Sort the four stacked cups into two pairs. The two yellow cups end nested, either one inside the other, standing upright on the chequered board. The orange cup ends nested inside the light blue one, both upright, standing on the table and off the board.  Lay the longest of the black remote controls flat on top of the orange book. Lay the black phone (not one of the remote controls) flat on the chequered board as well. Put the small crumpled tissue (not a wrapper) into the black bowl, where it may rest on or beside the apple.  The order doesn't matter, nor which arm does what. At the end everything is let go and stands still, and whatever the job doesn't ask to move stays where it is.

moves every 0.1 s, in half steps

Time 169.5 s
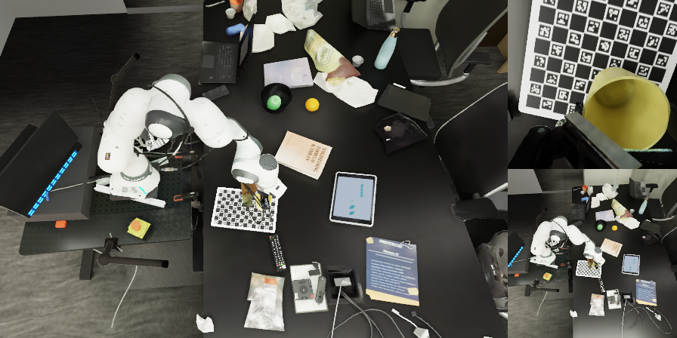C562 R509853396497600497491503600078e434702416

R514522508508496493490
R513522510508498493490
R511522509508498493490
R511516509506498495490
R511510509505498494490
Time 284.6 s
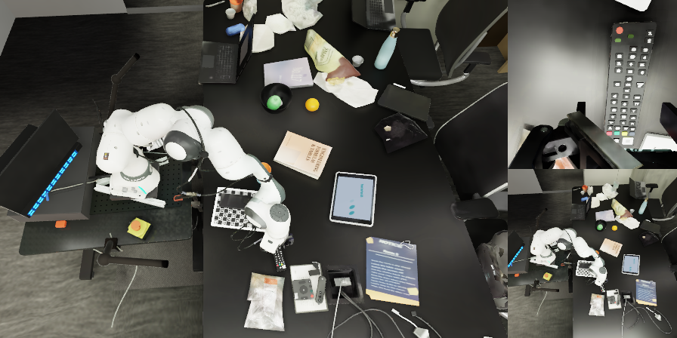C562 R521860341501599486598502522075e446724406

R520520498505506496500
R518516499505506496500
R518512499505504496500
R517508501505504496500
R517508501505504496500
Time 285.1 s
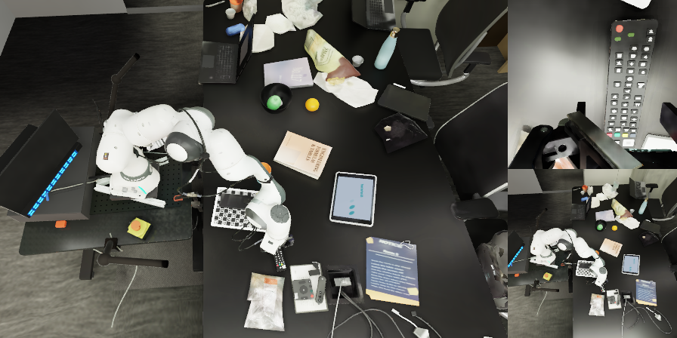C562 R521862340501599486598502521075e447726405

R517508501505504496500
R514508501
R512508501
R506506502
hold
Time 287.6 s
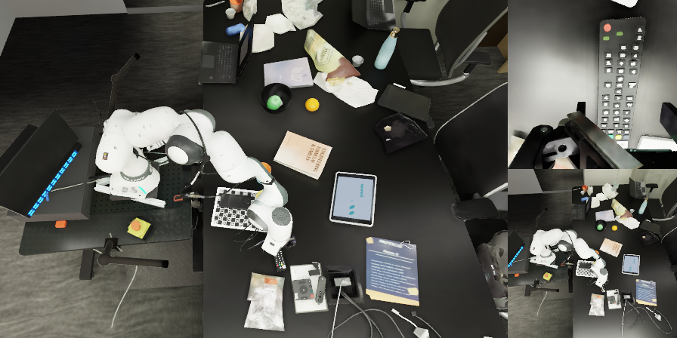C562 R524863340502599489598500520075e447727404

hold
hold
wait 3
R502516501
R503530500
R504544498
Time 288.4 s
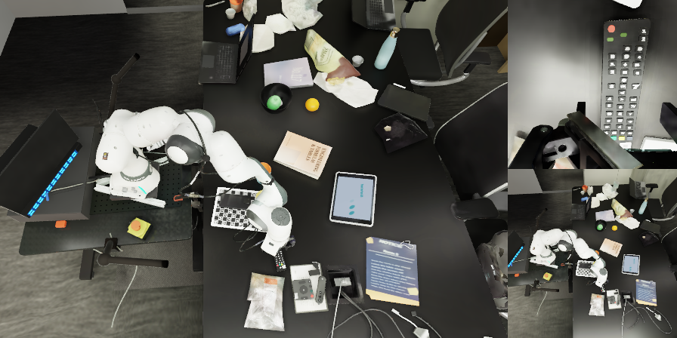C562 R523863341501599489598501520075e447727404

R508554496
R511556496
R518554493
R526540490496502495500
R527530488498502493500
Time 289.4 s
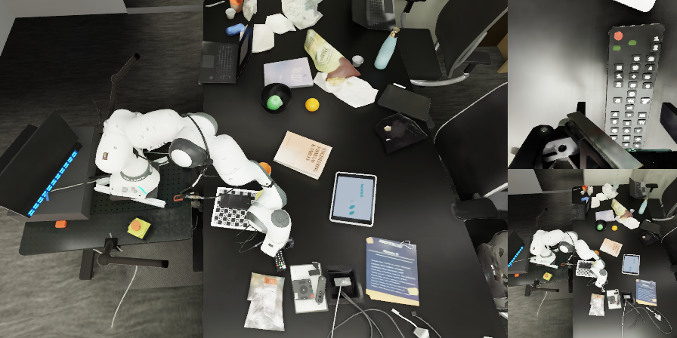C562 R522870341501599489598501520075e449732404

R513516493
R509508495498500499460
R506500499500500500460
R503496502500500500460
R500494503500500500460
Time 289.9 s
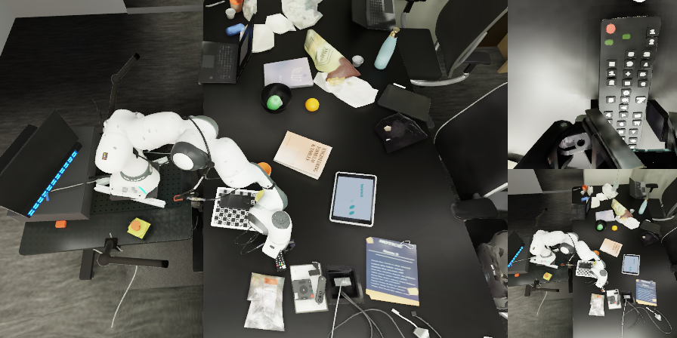C562 R525872340502599488598500520047e450735403

R496496502502502501460
R495496504502502501460
R495474504502502501460
R495452506502502501460
R497432513
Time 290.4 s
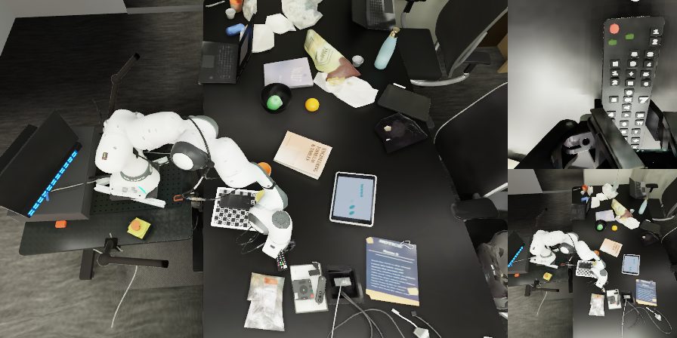C562 R526871340503599488598499519044e449734403

R497418523
R487432523
R480450520501500506490
R473470515499500507490
R470482510498500509490
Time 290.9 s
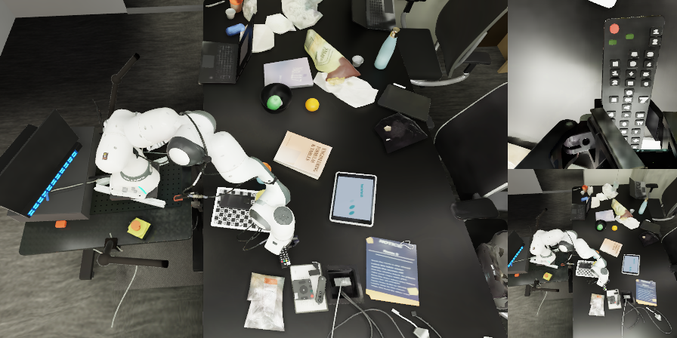C562 R528863342505599489598497519044e448729404

R471486505497500508490
R474486505497500508490
R479484507
R485486506
R492490504
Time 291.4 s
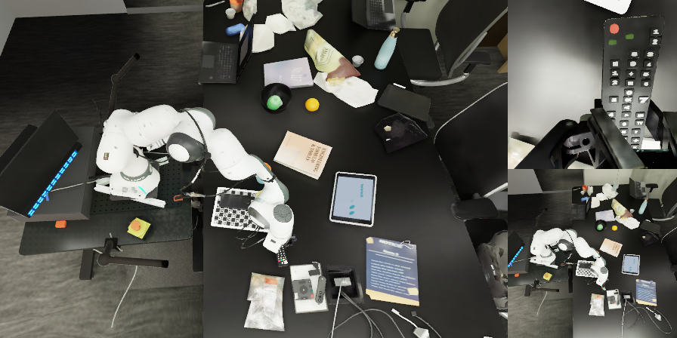C562 R525861343502599488598500519044e448727406

R497496500
hold
R502504497
R502504497
R504504498
R504504498
R504504498
R504504498
R504504498
R504504498
R504504498
R504504498
R504504498
R504504498
R504504498
R505502496
R505502496
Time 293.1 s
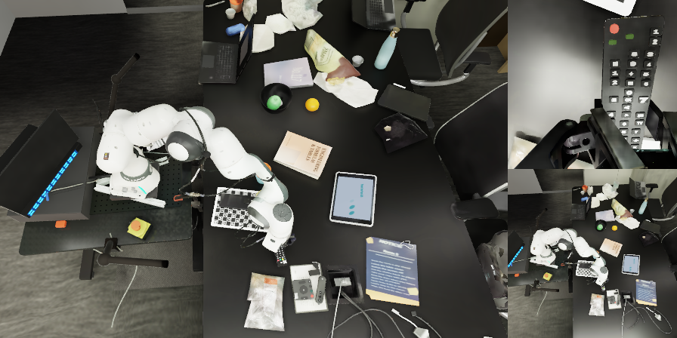C562 R524861343501599488598501519044e447726406

R505500496
R504500498
hold
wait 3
R501476506
R503454510501498498490
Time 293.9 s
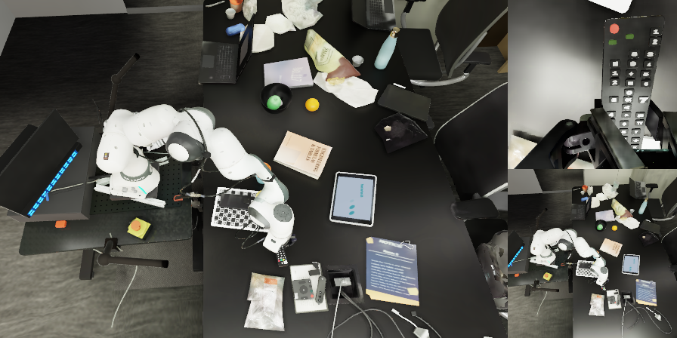C562 R525861342502599487598500519044e447726407

R509420537501492498490
R514390567502484501490
R513392594503480502490
R505408608502478504490
R495428608502478504490
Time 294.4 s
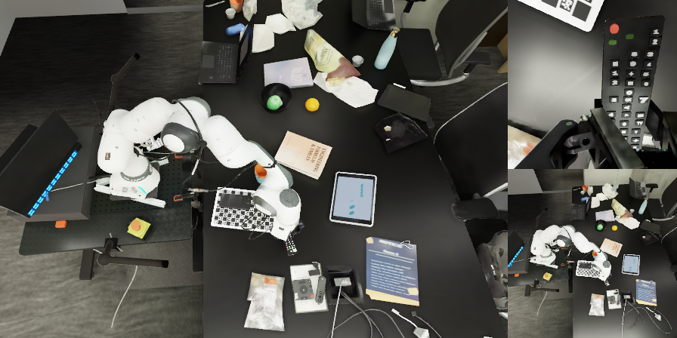C562 R533848351505599488596498527044e445719410

R482454579501484506490
R482468575501484506490
R485472575501482506490
R492472585499480504490
R491474574499482504490
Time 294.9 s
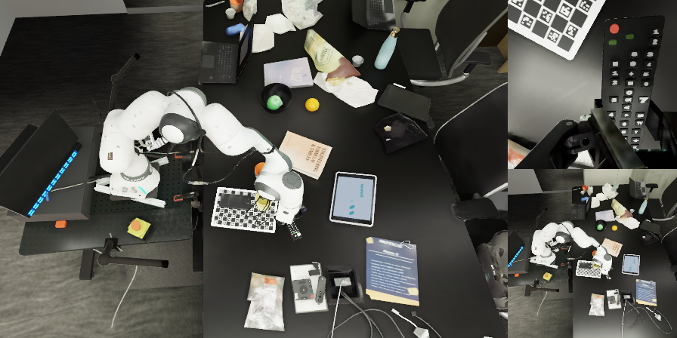C562 R537842367506599488592499538044e442714417

R495476582500482503490
R495478585502480504490
R497480592502478504490
R493482578502482504490
R496484580502482504490
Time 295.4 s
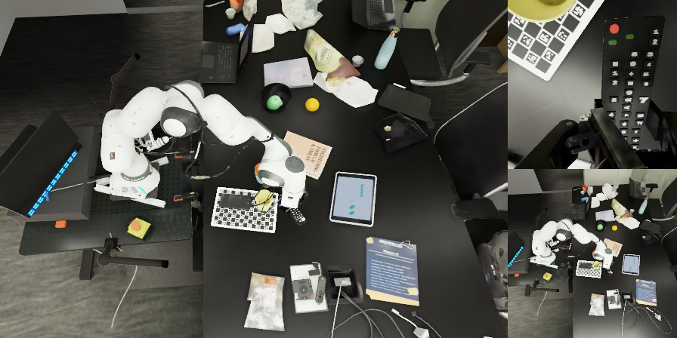C562 R541841382507599489588499548044e442713423

R498486584502480504490
R502486592502478504490
R498486577502480504490
R503486578500480503490
R507488579500478503490
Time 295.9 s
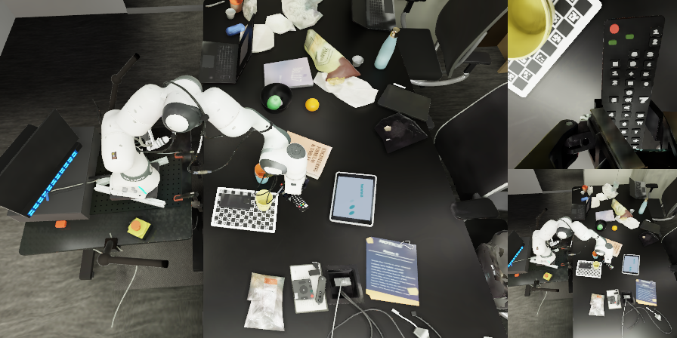C562 R543841395508599490583499556044e441713427

R513490588500476503490
R509490573499480504490
R510494576499478504490
R514498577499478504490
R518502585499476504490
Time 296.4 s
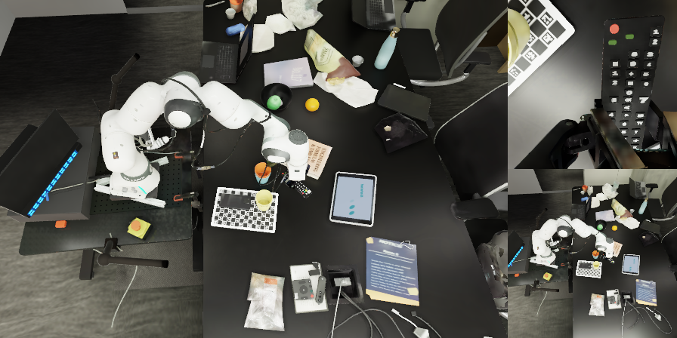C562 R547840410509599491577499564044e441713431

R514506569499478504490
R518508572499478504490
R521508574498476503490
R523508584498474503490
R519506570498478503490
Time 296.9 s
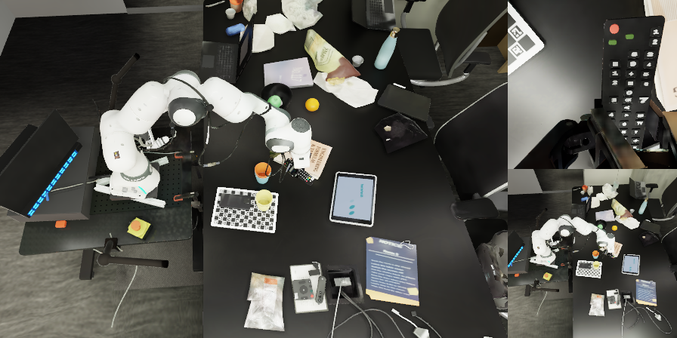C562 R552840426510599492569499573044e442716436

R519508573498478503490
R521510574498476503490
R523512584498474503490
R519510570498478503490
R521516574498478503490
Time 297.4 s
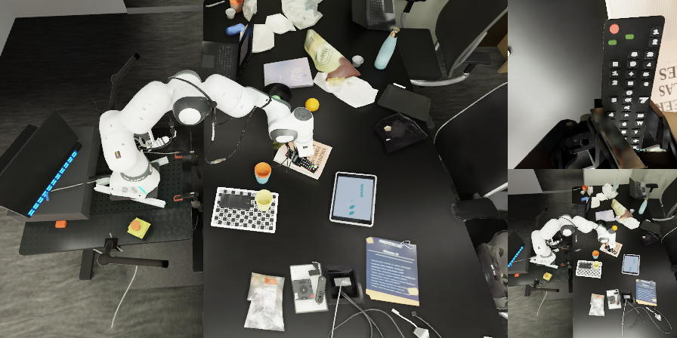C562 R556841440511599493561498580044e444721440

R522520576498476503490
R526524584498474503490
R522520570498476503490
R522532570498478503490
R522542570498478503490
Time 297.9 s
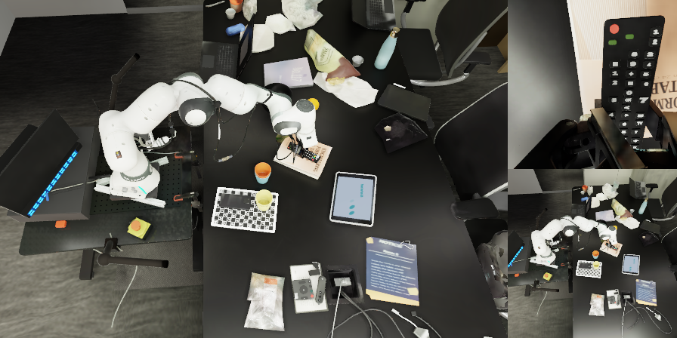C562 R560844452512599495553498585044e445727443

R522550573498478503490
R518546562498482503490
R514552547496486502490
R510550530496488502490
R507548521496490502490
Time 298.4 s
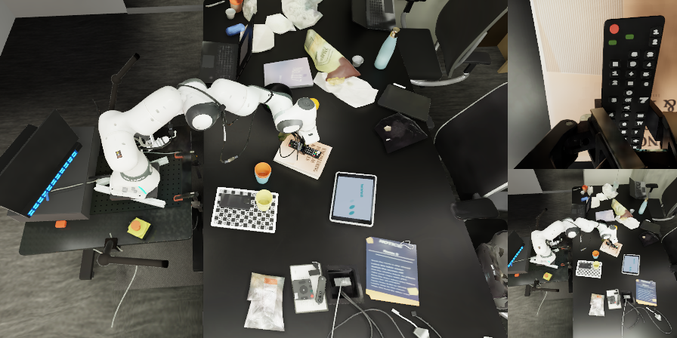C562 R563853462512599495547499588044e448738445

R503544515498492503490
R502536514498492503490
R502528514499492502490
R500524513499494502490
R500522510499494502490
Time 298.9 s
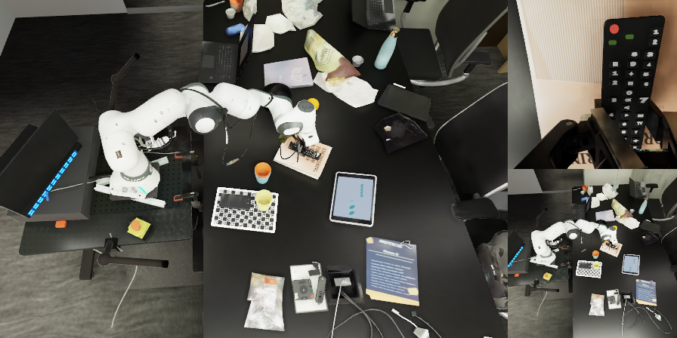C562 R563859463512599495546499589044e449744446

R498522509499494502490
R498522509499494502490
R497518508
R498512509
R498508509
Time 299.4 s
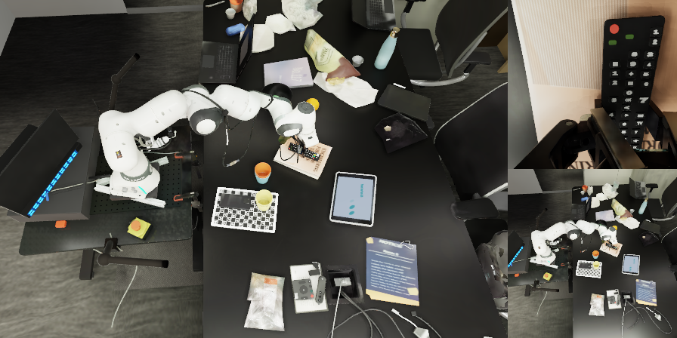C562 R563862463511599494546500589044e450746446

R499504507
R498504509
R497504508
R497504508
R495502506
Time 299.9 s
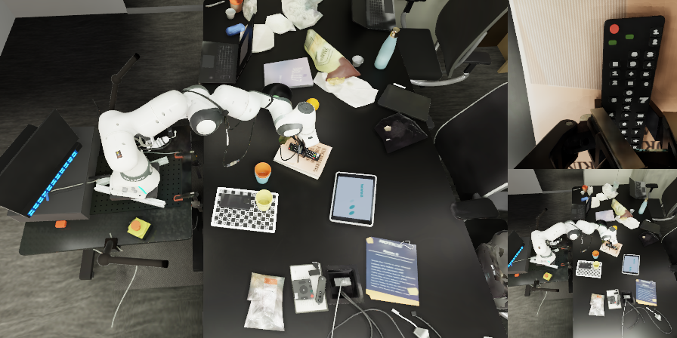C562 R564862463511599494545500589044e450746446

R496502505
R496500505
hold
hold
hold
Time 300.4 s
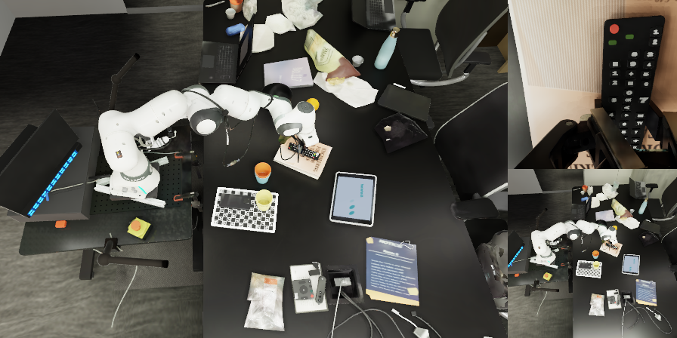C562 R563862464511599494543500590044e450747446

hold
hold
R500498497500502500523
R500498497500502500523
R500498497500502500523
R498498499502502501515
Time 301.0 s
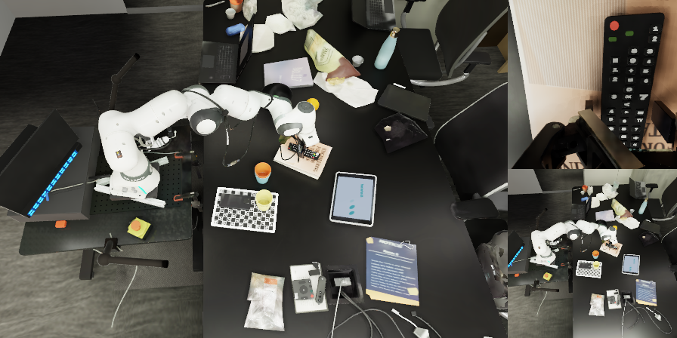C562 R563862464511599494543500590064e450746446

R493482499500500503506
R488466499501500506500
R488428499
R490396500
R493374502500500500500
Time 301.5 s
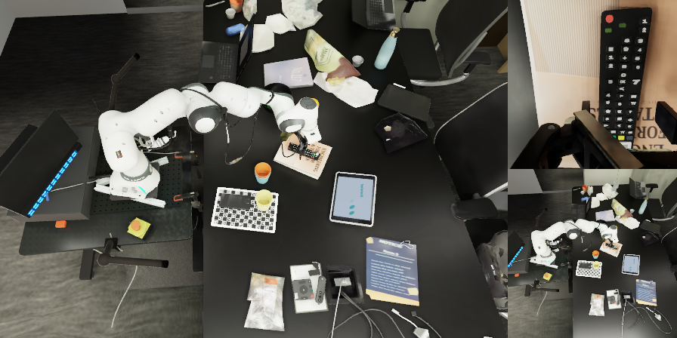C562 R565853464510599494544501590066e449742446

R492366501
R483390499500500500522
R478416496502500501522
R475454493500500503519
R475482490500498503509
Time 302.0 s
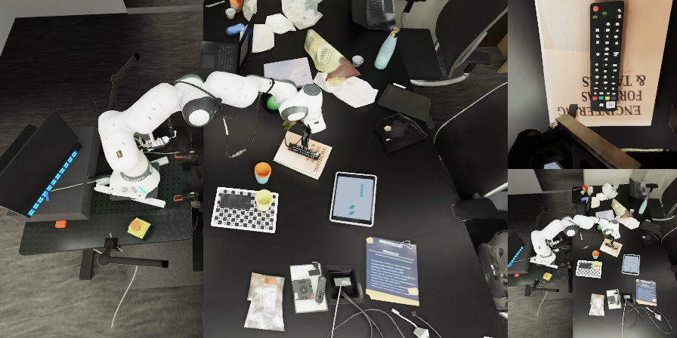C562 R566835465512599495544499590088e446732446

R476498492
R479504494
R482502497
R484500498
R488498499
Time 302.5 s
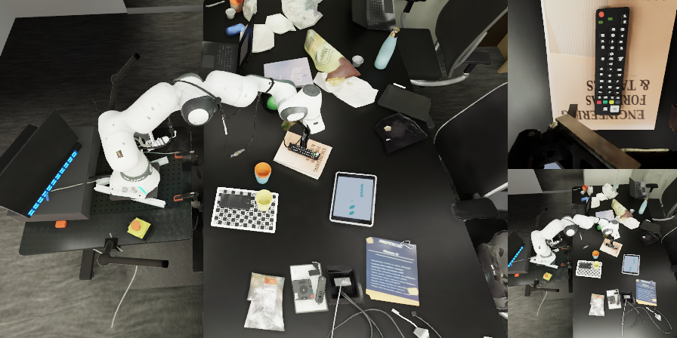C562 R564835464510599495544500590088e446731446

R491498498
R496498499
hold
hold
R503502500
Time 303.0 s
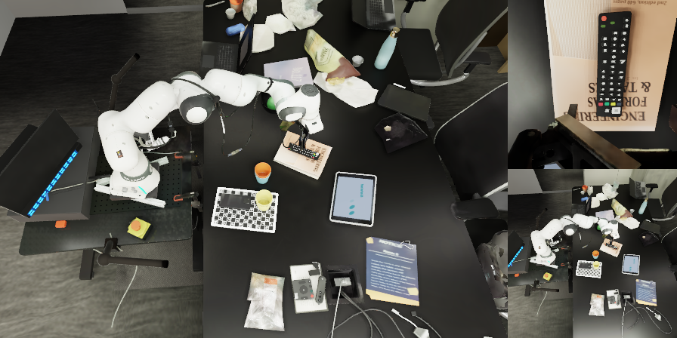C562 R563835464510599495543500590088e445728446

R504502501
R504502501
R504502501
R504502501
R504502501
R504502501
R504502501
R504502501
R504502501
R504502501
R504502501
R506502499
R506502499
R504502498
R504502498
R502502497
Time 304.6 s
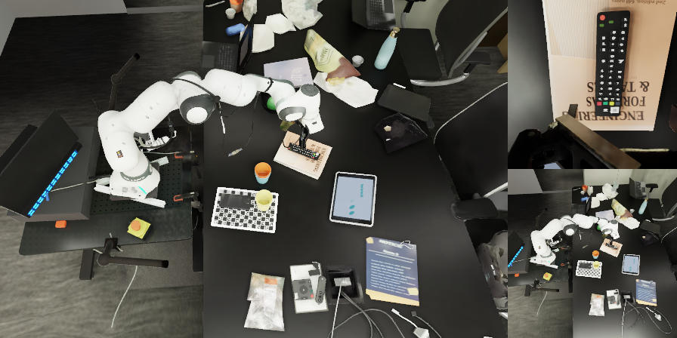C562 R563835464511599495543500590088e445728446

hold
hold
hold
hold
hold
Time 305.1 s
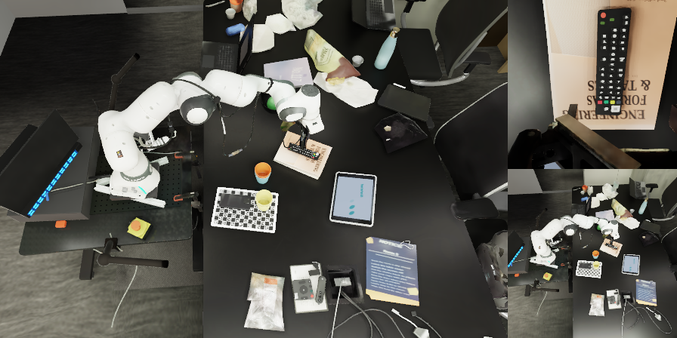C562 R564835464511599495543500590088e445729446

hold
hold
hold
hold
hold
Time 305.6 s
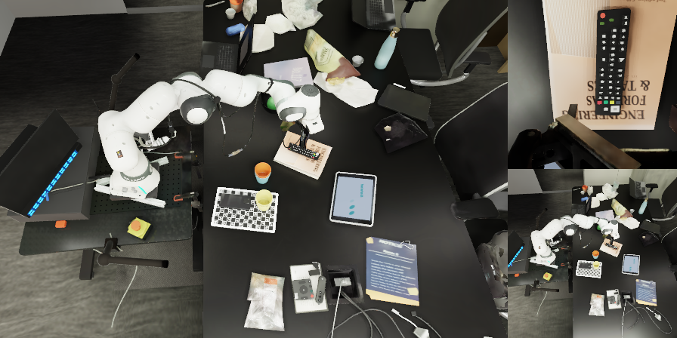C562 R563835464511599495543500590088e445729446

hold
hold
hold
hold
hold
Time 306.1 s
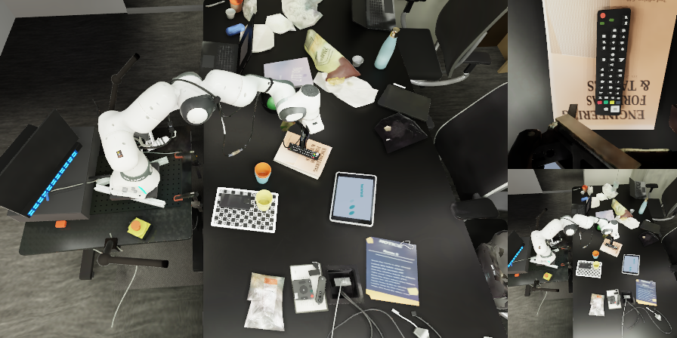C562 R563835464511599495543500590088e445729446

done
